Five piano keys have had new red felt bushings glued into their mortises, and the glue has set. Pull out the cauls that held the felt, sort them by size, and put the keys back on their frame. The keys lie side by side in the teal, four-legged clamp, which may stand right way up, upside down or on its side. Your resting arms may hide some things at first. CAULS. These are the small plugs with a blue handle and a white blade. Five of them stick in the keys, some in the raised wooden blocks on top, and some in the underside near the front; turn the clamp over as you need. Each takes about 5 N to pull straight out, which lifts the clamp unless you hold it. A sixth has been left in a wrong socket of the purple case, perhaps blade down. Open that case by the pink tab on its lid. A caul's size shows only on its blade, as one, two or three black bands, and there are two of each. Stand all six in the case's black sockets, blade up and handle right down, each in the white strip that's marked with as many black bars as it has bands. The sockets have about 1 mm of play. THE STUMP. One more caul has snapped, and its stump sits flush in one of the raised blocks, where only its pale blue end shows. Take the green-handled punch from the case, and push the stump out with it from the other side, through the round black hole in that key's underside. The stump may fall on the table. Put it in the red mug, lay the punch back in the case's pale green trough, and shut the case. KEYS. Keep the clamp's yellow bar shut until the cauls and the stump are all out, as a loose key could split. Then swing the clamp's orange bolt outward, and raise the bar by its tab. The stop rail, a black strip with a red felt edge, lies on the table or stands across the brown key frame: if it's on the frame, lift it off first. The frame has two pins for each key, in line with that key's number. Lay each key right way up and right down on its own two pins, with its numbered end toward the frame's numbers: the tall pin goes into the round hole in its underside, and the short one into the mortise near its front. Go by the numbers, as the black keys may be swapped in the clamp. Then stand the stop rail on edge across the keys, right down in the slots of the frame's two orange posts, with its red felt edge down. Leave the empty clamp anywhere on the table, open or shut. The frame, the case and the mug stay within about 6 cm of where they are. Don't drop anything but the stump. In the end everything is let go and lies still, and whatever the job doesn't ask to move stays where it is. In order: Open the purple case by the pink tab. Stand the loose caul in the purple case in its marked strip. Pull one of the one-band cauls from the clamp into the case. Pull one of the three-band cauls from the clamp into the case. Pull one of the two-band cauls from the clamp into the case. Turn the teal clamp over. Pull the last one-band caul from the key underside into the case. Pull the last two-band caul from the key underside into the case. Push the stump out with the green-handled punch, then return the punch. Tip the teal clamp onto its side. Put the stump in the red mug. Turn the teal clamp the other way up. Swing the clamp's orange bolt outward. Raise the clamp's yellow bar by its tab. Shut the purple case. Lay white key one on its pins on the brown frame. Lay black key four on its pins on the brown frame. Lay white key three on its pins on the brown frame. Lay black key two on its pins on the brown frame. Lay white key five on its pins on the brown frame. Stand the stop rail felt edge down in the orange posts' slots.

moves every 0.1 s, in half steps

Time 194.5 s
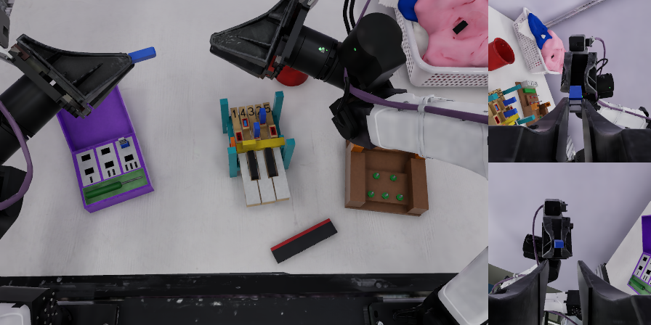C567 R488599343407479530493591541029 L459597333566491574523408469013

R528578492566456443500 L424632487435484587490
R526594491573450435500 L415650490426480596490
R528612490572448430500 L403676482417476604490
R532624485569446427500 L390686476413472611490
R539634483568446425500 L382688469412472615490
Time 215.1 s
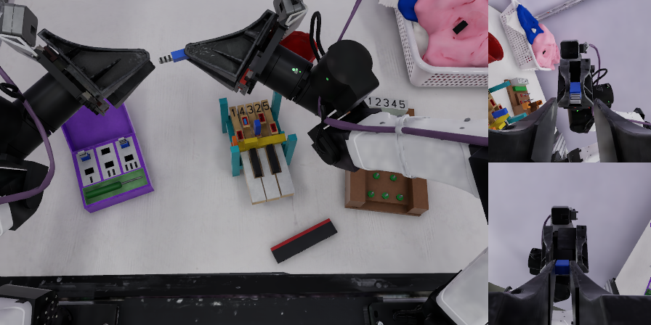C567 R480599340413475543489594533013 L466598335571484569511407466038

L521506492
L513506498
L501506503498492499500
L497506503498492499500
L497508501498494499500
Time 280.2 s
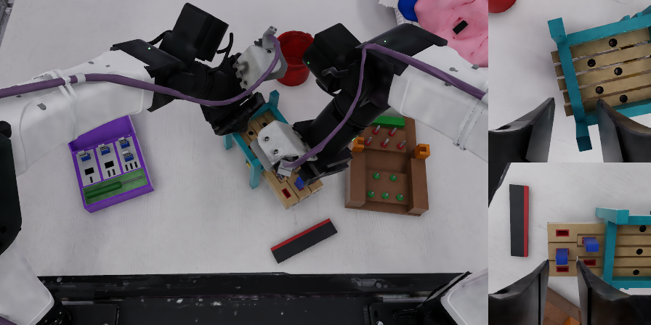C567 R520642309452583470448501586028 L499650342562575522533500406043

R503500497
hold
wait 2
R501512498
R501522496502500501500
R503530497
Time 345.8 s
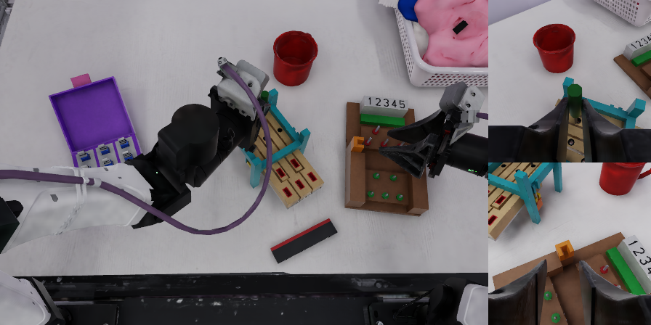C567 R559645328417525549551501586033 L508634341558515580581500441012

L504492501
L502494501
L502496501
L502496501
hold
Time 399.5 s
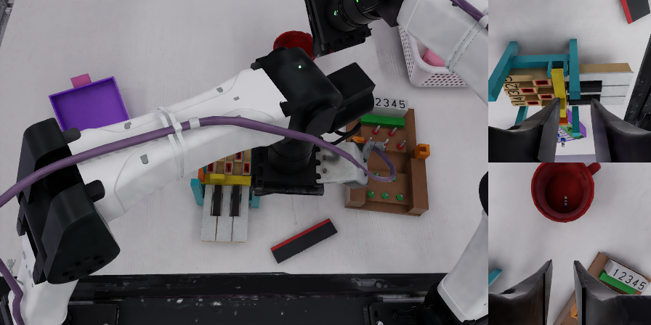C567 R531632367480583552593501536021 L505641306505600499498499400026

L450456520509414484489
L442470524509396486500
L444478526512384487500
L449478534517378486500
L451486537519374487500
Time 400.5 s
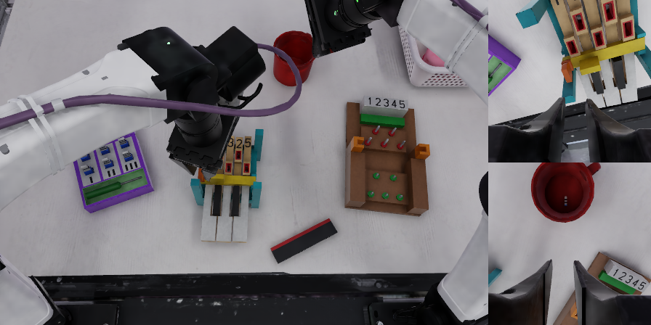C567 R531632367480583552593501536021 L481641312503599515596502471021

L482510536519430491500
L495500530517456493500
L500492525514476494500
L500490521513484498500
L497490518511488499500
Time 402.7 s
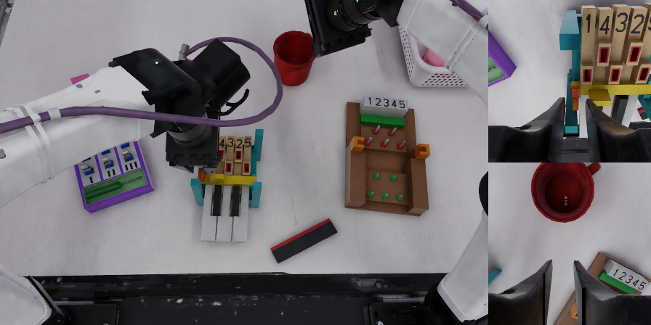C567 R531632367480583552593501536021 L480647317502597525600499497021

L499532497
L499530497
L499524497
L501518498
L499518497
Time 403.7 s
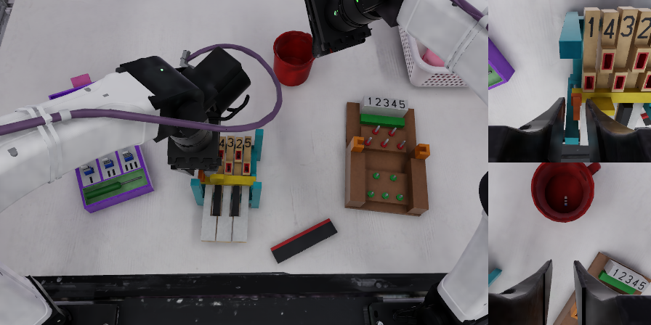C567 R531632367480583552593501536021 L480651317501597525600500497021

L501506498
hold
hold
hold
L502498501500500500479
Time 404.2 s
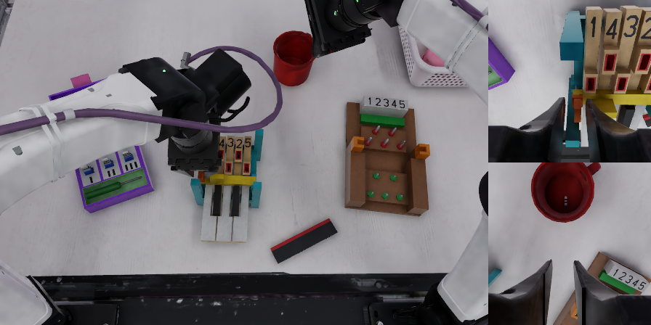C567 R531632367480583552593501536021 L480652317500597524600501497021

L500498500500500500479
L502498501500500500488
L497498501500500500494
L498498499500500500494
L498498499500500500494
L494500500499502483494
L487500500498502466494
L482502498499502449494
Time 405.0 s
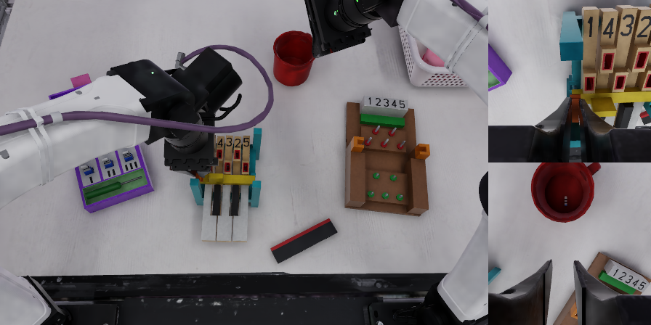C567 R531632367480583552593501536022 L479652317508597524600492498007

L482504498498504441494
L485506502498506439494
L487506502500510439494
L487508500500510439494
L486510498500510439494
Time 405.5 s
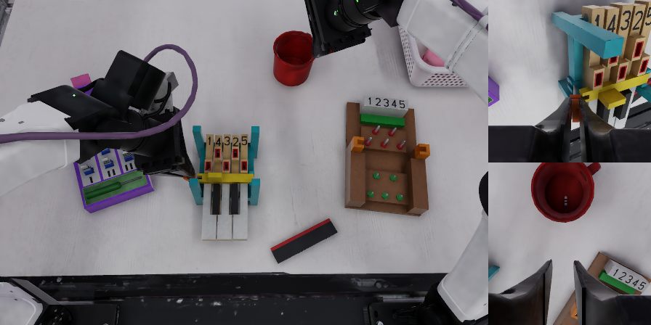C567 R531632367480583552593501536022 L475653317543587523590456500007

L488510498500508441494
L490512497501508444494
L495508496502508461494
L501504498503506476494
L503500499503506490494
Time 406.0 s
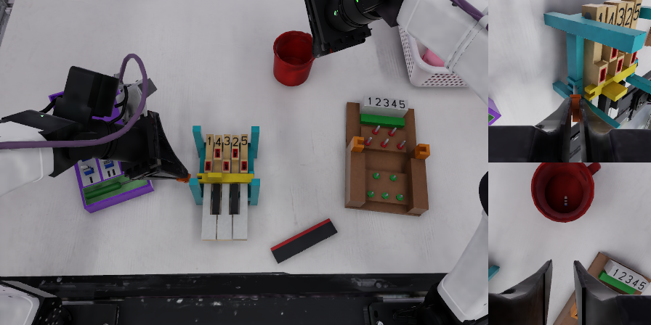C567 R531632367480583552593501536021 L472654317563574522576435500007

L503502499504506495494
L503502499504506495494
L503502499504506495494
L503500499504504495494
hold
L504500499
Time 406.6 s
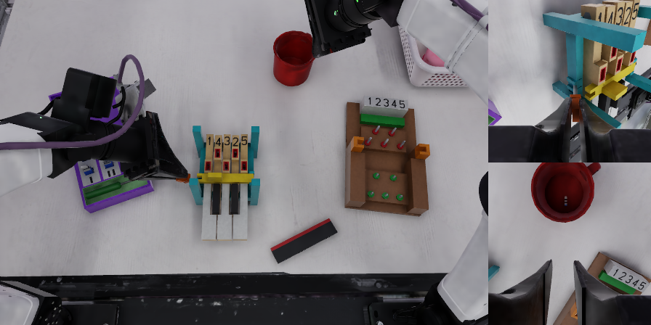C567 R531632367480583552593501536021 L472654317565573522575434499007

L504500499
hold
hold
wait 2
R480500477500486500500
R460502454500472500500
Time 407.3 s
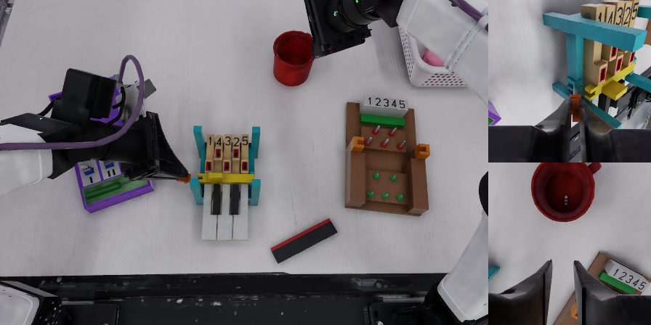C567 R531633366480584550593500537021 L472654317566572522574433499007

R427504419502450501500
R402488396506432502500
R388470388510422507500
R384462388513418510500
R388472388512418510500
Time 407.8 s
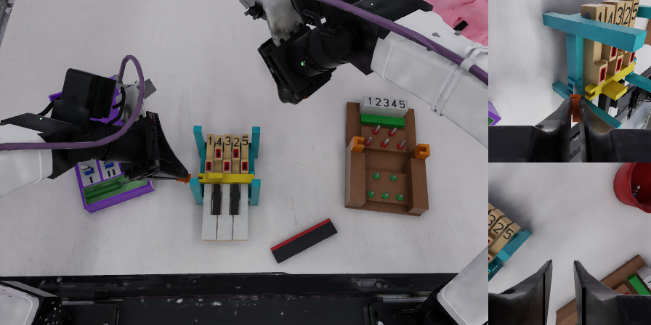C567 R513636345463585536571501571022 L472654317566572522574433498007

R389482386510418509500
R390488384508416507500
R390488382506416508500
R397504386506420508500
R406524391504426508500
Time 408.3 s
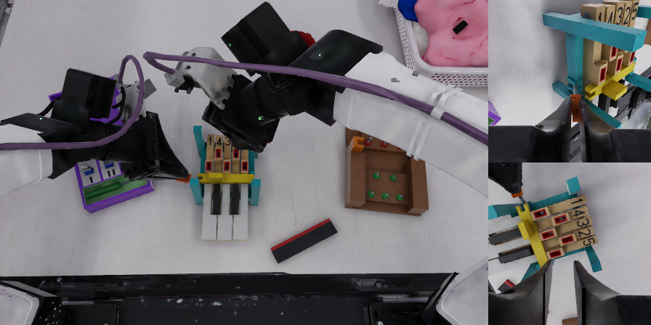C567 R494636324449584517532500595022 L472654317566572522574433498007

R430540415503442505500
R446546439503454505500
R467534473500472506500
R480524490501484504500
R486510498499490504500
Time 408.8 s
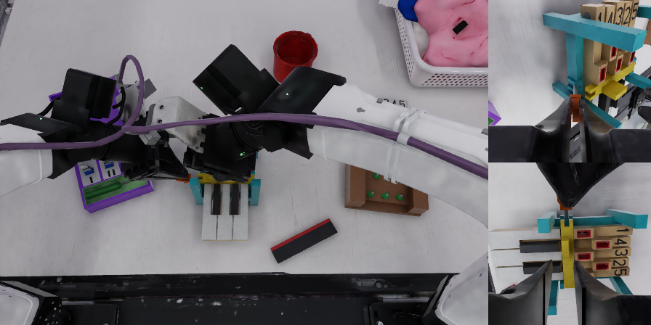C567 R486643312445584504506499600022 L472654317566572522574433498007

R488504498499494504500
R489506496499494504500
R490506497497496503500
R490506497
R495504496
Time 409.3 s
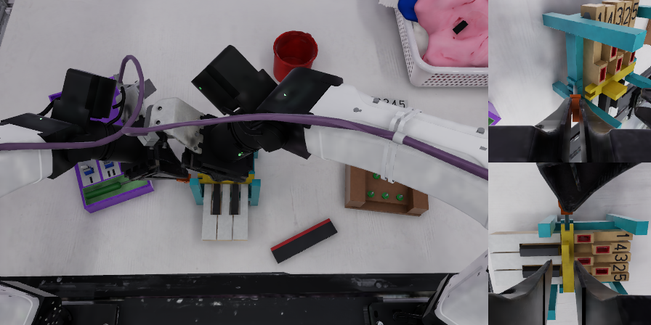C567 R485643312444583503504500600022 L472654317566572522574433498007

hold
hold
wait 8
R497512503499498502500
R496524505497498501500
R494528506
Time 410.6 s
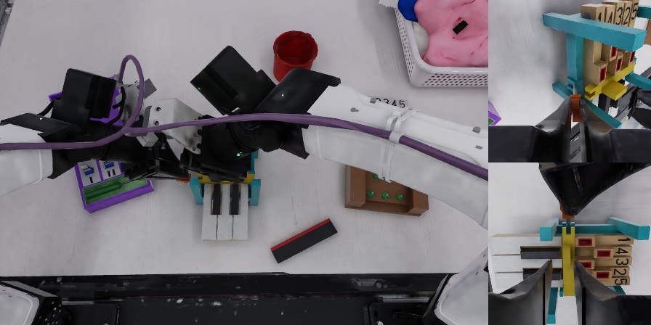C567 R483644312443582502503500600022 L472654317566572522574433498007

R499530504
R504526501
R506528500
R506534500
R509540499
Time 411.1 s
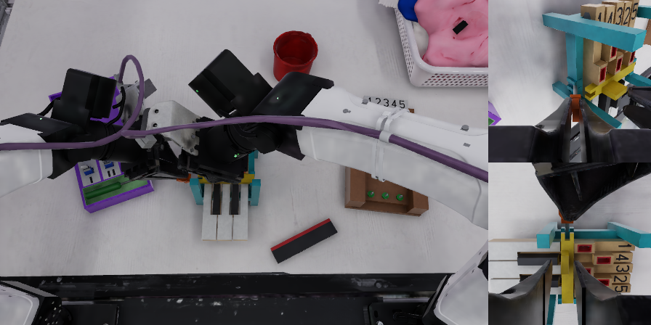C567 R482646313443582501502500600022 L472654317566572522574433498007

R509538499495500496500
R507536498
R506534500
R508536500
R509534499
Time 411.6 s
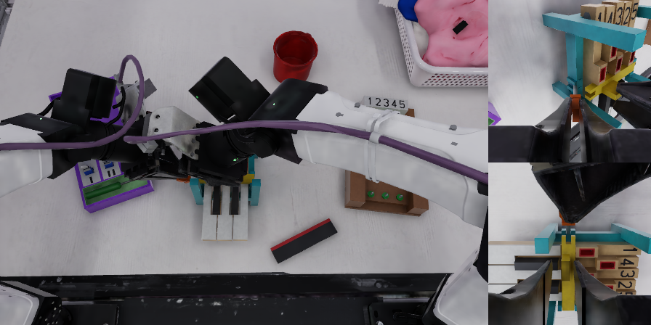C567 R482649312443582501502501600022 L472654317566572522574433498007

R509530499
R508524500
R508520500
R511520499
R511520499
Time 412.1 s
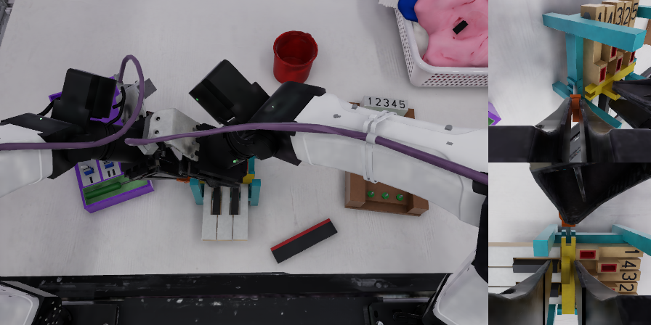C567 R482651312443582500502501600022 L472654317566572522574433498007

R511520499
R508514500
R506506502
R508506502
R508506502
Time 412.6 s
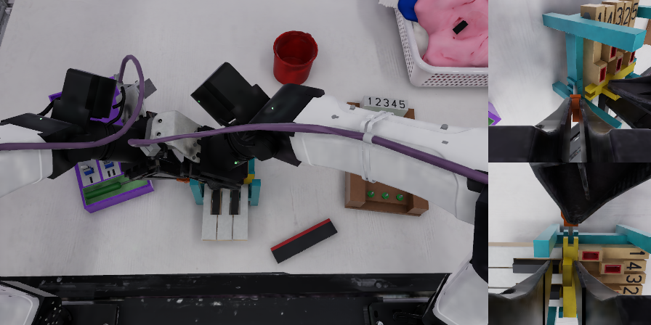C567 R482652312442582499502502600022 L472654317566572522574433498007

R508506502
R508506502
R508506502
R508506502
R506506502
R506506502
R506506502
R506504500501502498486
R506504500501502498486
R506506502501502498489
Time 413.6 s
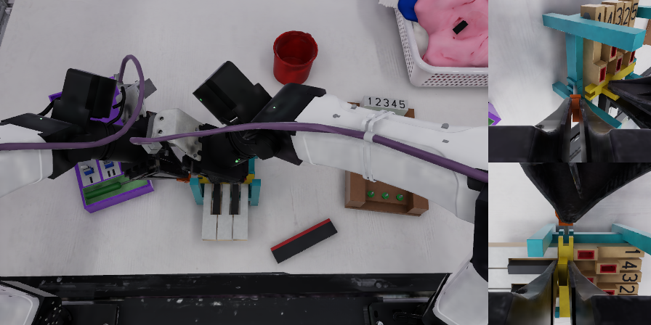C567 R483652313442582501502501600009 L472654317566572522574433498007

R505504491
R505504491
R503504490
R514484490496500507500
R524464491497500516500
R540448492497500524500
R552432493497500530500
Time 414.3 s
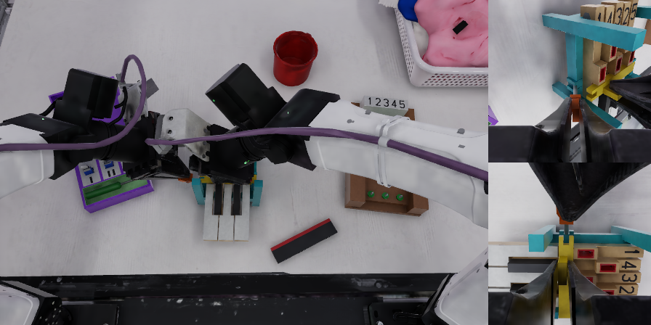C567 R485651313436577501502501600009 L474654317567571522574432496007

R563428494498500533500 L494502500
R569430494500500534500 L490504497
R573446495500500534500 L490504499
R575460496498500533500 L490504499
R573480495498498533500 L490504499
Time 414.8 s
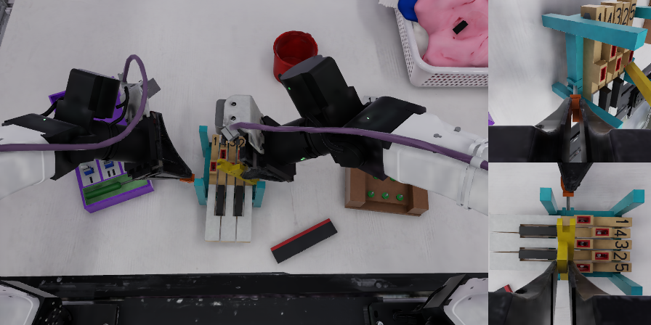C567 R496643312423563501502502600009 L474654317567571522573432496007

R568492496499498531500 L492504498
R543494497501498523500 L494502498
R531500495502496521500
R522500496504496522500
R524504497504496522500
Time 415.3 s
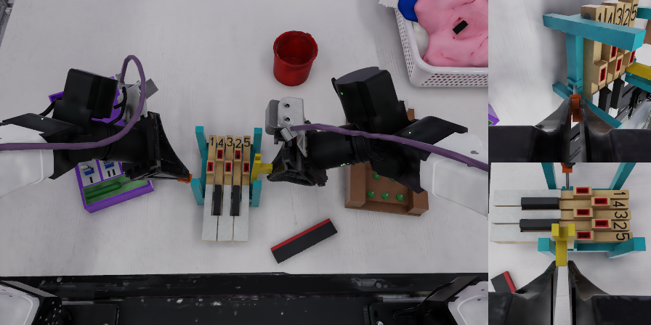C567 R507645312414551501503504600009 L473654317566572522574433497007

R518502495503496518500
R507494498505494516500
R489472507512490523500
R486466510515490526500
R500500500500500500500
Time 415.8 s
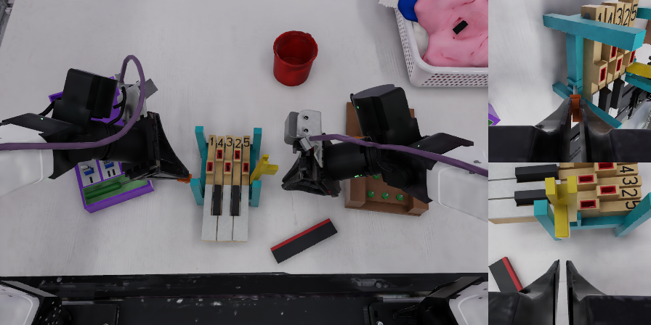C567 R514652310414551503508508599006 L473654317566572522574433497007

R500500500500500500500
R495492503
R490482505505498506500
R486476506506496508500
R485474508506494508500
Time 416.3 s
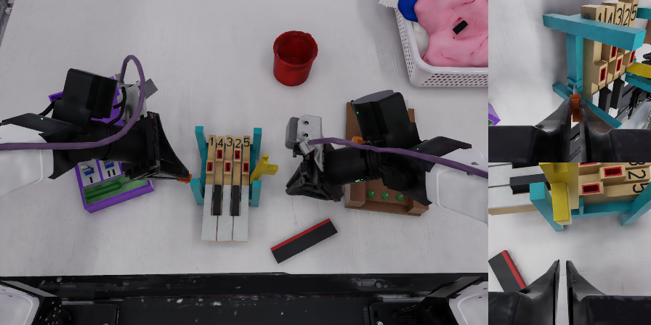C567 R516655309416554503510510599006 L473654317566572522574433497007

R483472507508494509500
R483472507508494509500
R482470509508494509500
R484470510508496509500
R481448513510494514518
R477424514516492517518
R475402513519488521514
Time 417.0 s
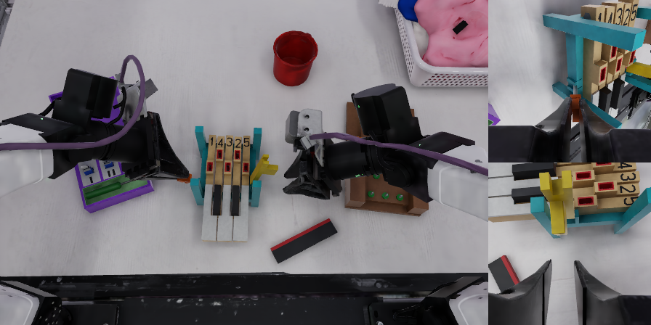C567 R514650311414551504509507599023 L473654317566572522574433497007

R477394507519488521500
R479406502513488519500
R482422497510488516500
R490452493503490509500
R495472490501494504500
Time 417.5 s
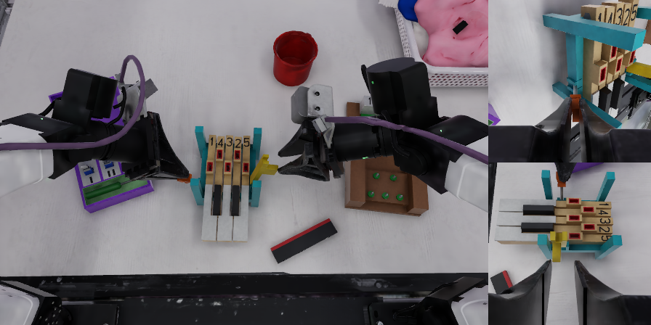C567 R511636314409542503503499600023 L473654317566572522574433497007

R497486489
R499488491
R498488493
R498488493
R497488495
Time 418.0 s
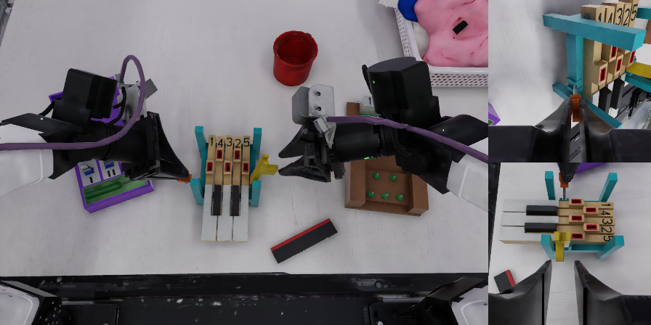C567 R511635313409542503503499600023 L473654317566572522574433497007

R497492497
R496494499
hold
hold
hold
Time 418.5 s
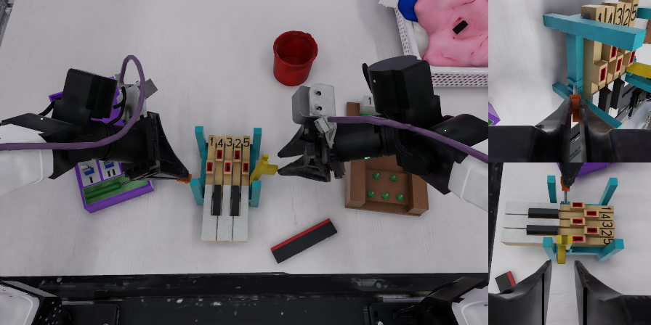C567 R511634312409541502502498600023 L473654317566572522574433497007

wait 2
R494512500
R488522498
R485528500498502499500
R489532503
R493542502493506496500
R496550501492506493500
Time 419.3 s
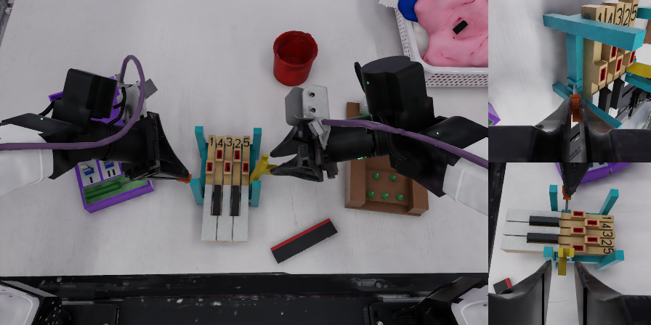C567 R508633312408539501500496600023 L473654317566572522574433497007

R496552501492508493500
R497554503492508491500
R499552504492510491500
R501546504494510492500
R505542504494508492500
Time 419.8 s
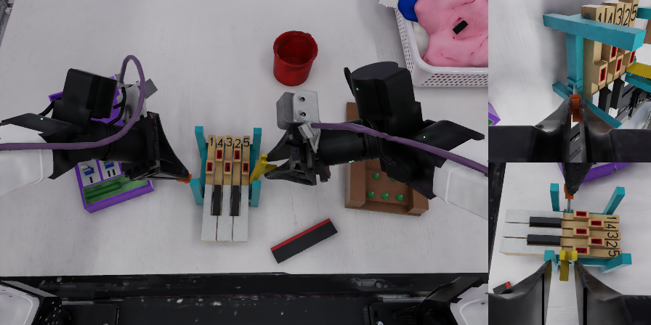C567 R506637312408539500500499600023 L473654317566572522574433497007

R507538504496508492500
R507536504496508492500
R507536504496508492500
R508536502496508492500
R508532502495506494500
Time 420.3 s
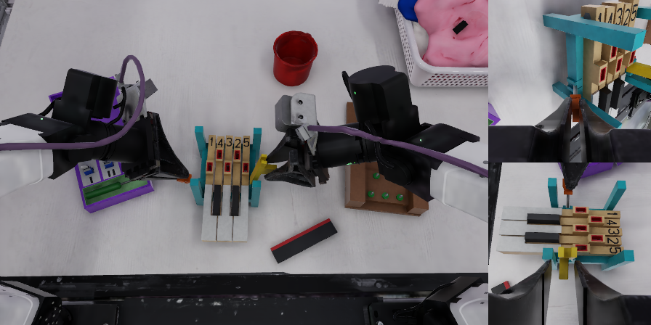C567 R506639312409541501501499600023 L473654317566572522574433497007

R506520502497504495500
R503508503
R501500503
hold
hold
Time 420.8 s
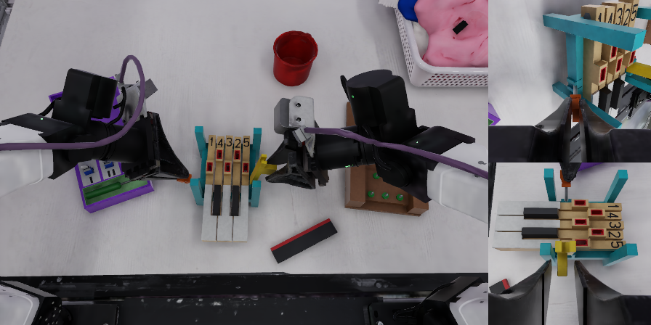C567 R507641312410543503503500600023 L473654317566572522574433498007

hold
R500498500499500502484
R500498500499500502484
R500498500499500502488
hold
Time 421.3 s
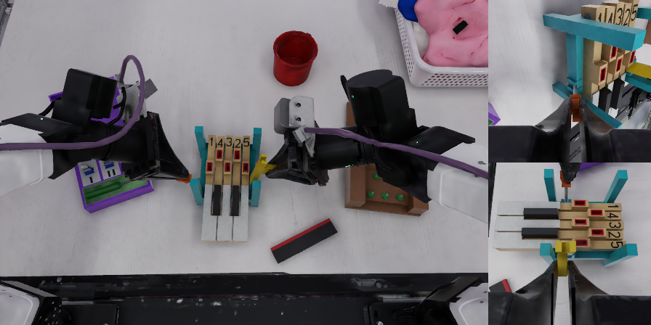C567 R507641312410543503503500600009 L473654317566572522574433498007

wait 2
R509506497499500510500
R520512496498500518500
R518510495499498516500
R520514496499498516500
R522518496498500514500
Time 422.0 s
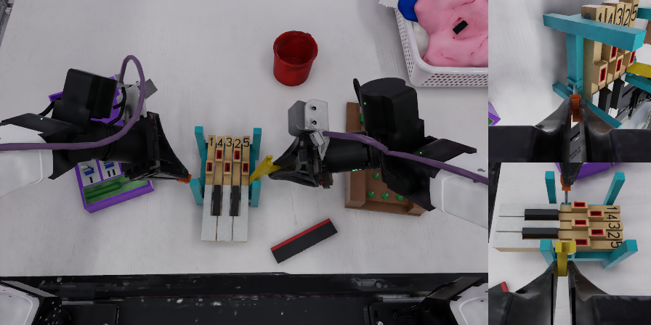C567 R508642312406534503503500600009 L473654317566572522574433498007

R525520495497500516500
R520518498498500512500
R516518497497500510500
R515520498497500510500
R517524499496500511500
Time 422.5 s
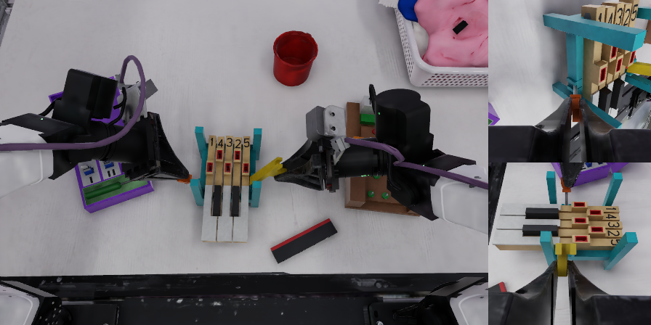C567 R511643312403524503503500600009 L473654317566572522574433498007

R518526497496500511500
R515524498498500508500
R511520497
R509518499
R507518498
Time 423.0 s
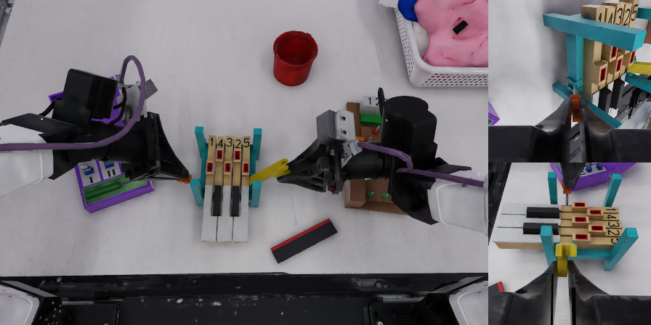C567 R512645312402518502502499600009 L473654317566572522574433498007

R507516498495502496500
R507516498495502496500
R507516498495502496500
R507516498495502496500
R507514498495502496500
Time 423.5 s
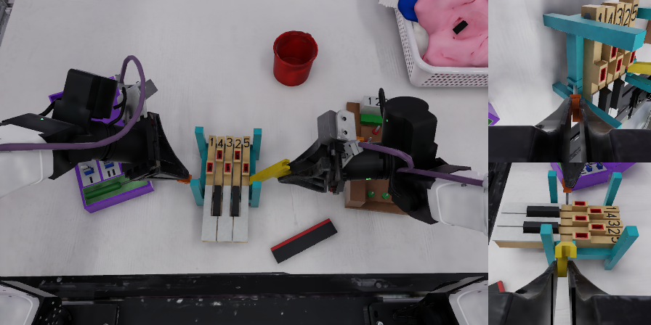C567 R512645312402518502502500600009 L473654317566572522574433498007

R504512499
R503510499
R501508498
R501506498
R500506500
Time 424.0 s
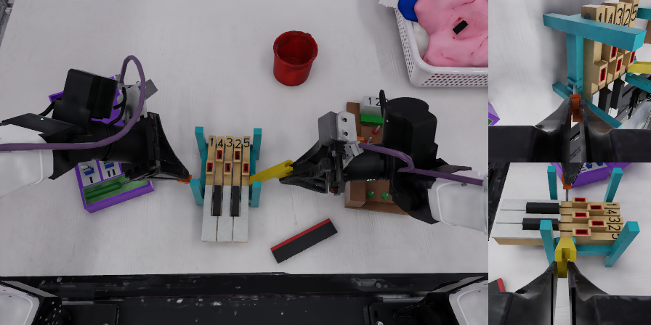C567 R513646312402519502502500600009 L473654317566572522574433498007

R498504499
hold
hold
hold
R500502500498500499516 L500500500500500500520
R500500500498500499516 L500500500500500500520
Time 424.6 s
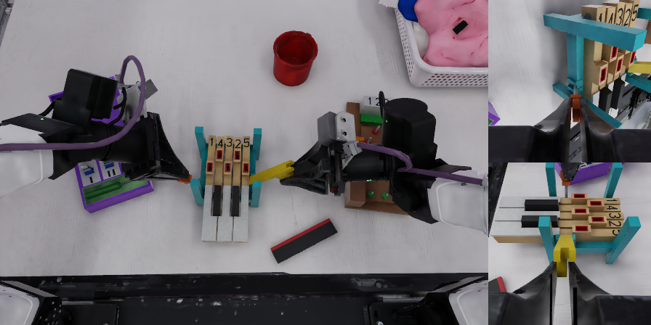C567 R513648311402521503504503600017 L472655317565573522575434498016

R498498499500500500513 L500500500500500500518
R494480505509498505500 L504494501
R494474506513496506500 L506492502
R494474505512496508500 L506492502
R494476505513496506500 L506492502
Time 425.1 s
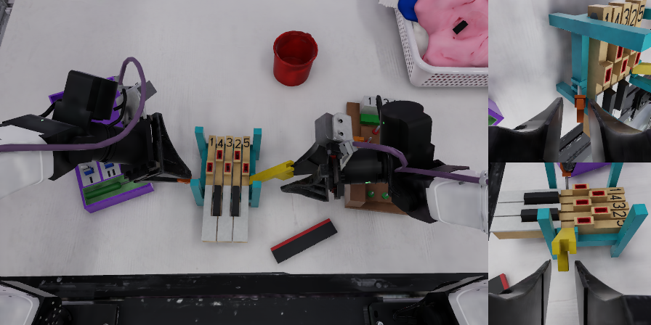C567 R514650311403522503505506600024 L472655317564573522575434499026

R507474504511496505500 L489474495
R523476501509496505500 L474456490
R544478499505496504500 L473424492
R561484498 L485392500505504497500
R554456508497496489500 L462400541501498511530
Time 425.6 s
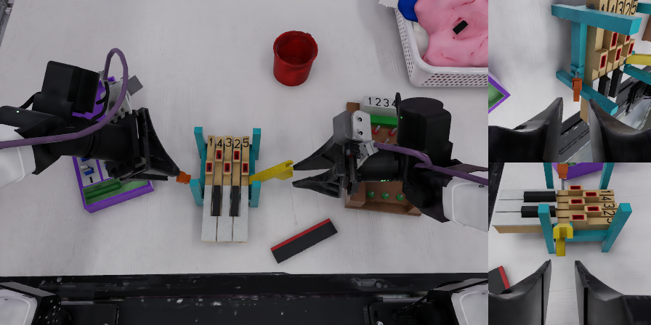C567 R520646313402521506506501600024 L468647317564574522576435501030

R538424520496494478500 L433424573494492525530
R509394526487508462500 L397464596483484541521
R497394522474526450500 L379500598476480551500
R470442501452558445500 L373514592472480556500
R447478496437582447500 L369510591473480559500
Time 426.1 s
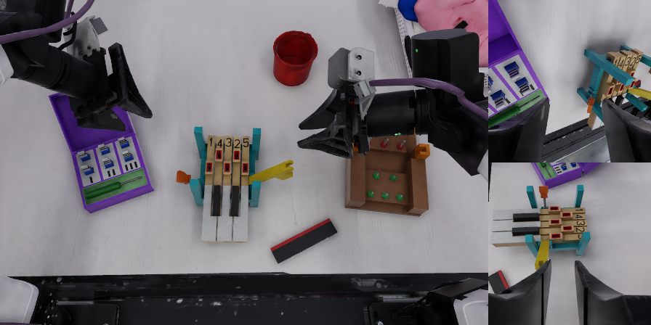C567 R516623318409539512513499599024 L450641339544587522587453516055

R437516499432606449500 L368504595473480559500
R439524521434622450500 L365502596475478559500
R439518540442632451500 L368512589473478559500
R441520547447636450500 L370522581471478558500
R446532544451636449500 L392530556474482549500
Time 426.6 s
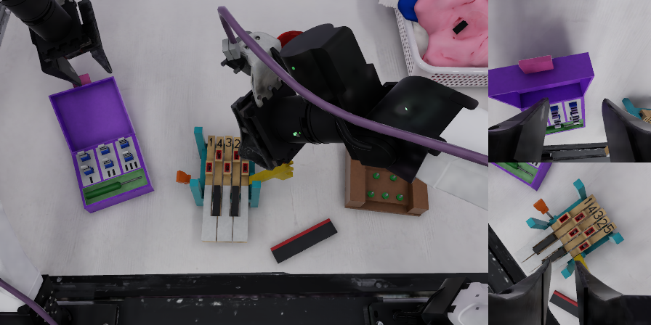C567 R495624316439571535565521573024 L428644364512598516593484532055

R453540536454636446500 L412534533477486541500
R464582527458628447500 L446520500481490528500
R474620517460618448500 L468500490488494517500
R498632506469596453500 L483488488495496511500
R510614503477578459500 L488482492500496508500
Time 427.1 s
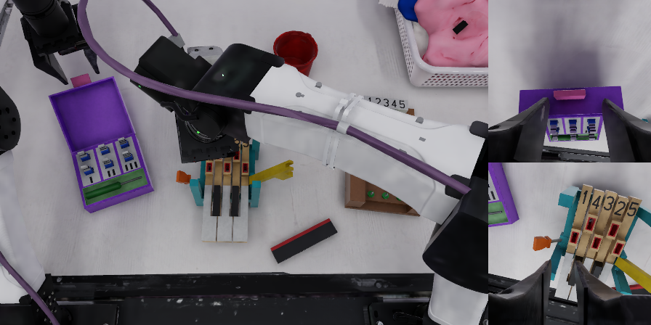C567 R481639319481591537597512519024 L420650366500600507593497536055

R520562504490552472500 L490482497502496507500
R521516507499532483500 L490482499502496507500
R522494511505518489500 L492482500503498505500
R522494511507510490500 L496484501
R519496512507506490500 L497488501
